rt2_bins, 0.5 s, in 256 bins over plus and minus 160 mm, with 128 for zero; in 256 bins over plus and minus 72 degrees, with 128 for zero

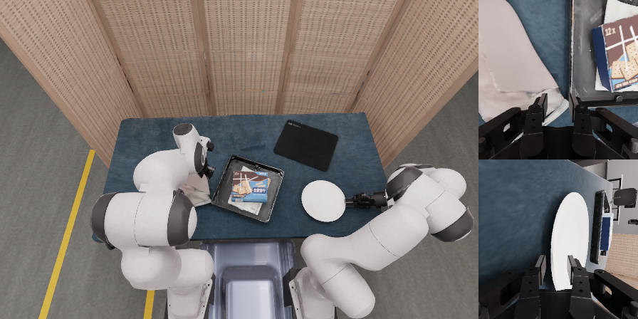R 358 -461 32, 8 87 -48, 8 48 87, 29. L 423 211 154, -5 -12 -99, -32 -94 12, 29. Camera -126 28 1239, 50 2 -86, 3 -100 -1

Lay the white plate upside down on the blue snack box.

0 128 132 131 128 128 128 255 128 128 128 128 128 128 167
